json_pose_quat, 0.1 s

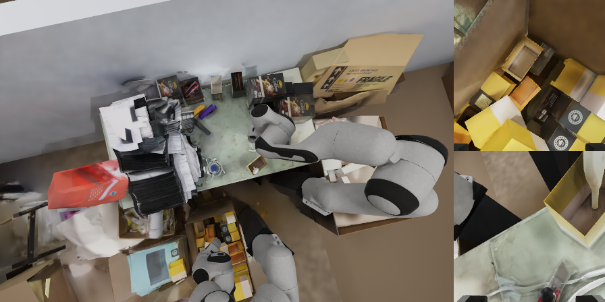R 363 -205 153, -51 3 -86, 74 52 -42, 57. L 213 449 -22, -1 0 -100, 5 -100 0, 74. Camera 448 41 1137, 6 -7 -100, -74 -68 1
{"right": {"position": [0.363, -0.205, 0.153], "rotation": [0.237, -0.474, -0.840, 0.115], "gripper": 0.057}, "left": {"position": [0.213, 0.449, -0.022], "rotation": [0.002, -1.000, -0.026, 0.003], "gripper": 0.074}}

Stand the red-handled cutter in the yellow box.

{"right": {"position": [0.346, -0.234, 0.144], "rotation": [0.131, -0.554, -0.813, 0.124], "gripper": 0.058}, "left": {"position": [0.213, 0.450, -0.022], "rotation": [0.002, -1.000, -0.025, 0.003]}}
